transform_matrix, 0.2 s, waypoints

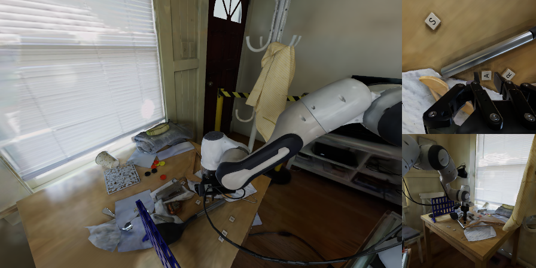R 529 437 37, -1 0 -100, 38 92 0, 32. Camera 171 703 659, 73 -44 -52, -50 -87 3
matrix: -0.925 0.380 -0.014 0.529 0.380 0.925 0.002 0.437 0.014 -0.003 -1.000 0.037; gripper: 0.032

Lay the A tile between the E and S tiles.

matrix: -0.944 0.331 -0.005 0.535 0.331 0.944 0.002 0.440 0.005 0.000 -1.000 0.025; gripper: 0.031
